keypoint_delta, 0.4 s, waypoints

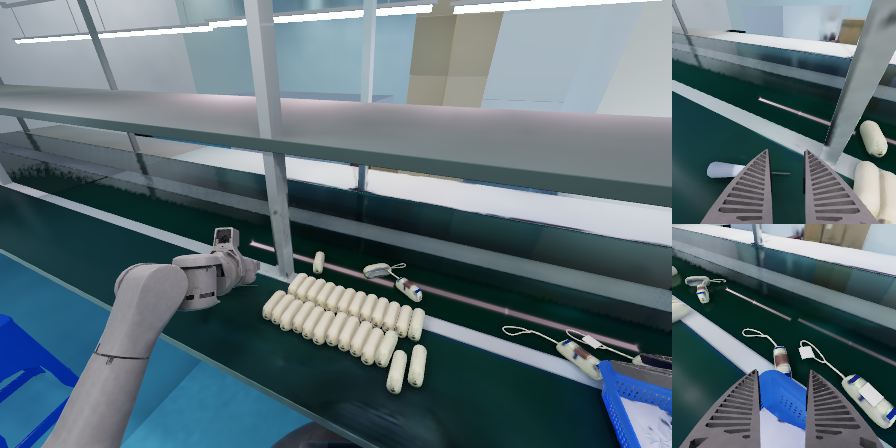R 584 502 318, -15 68 72, 98 0 20, 63. L -253 492 609, -8 58 81, 100 0 10, 43. Base. Camera 603, 0 50 86, 100 0 0

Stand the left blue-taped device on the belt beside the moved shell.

R498500500497500501506500501 L502500500501500500492499498 B519499522
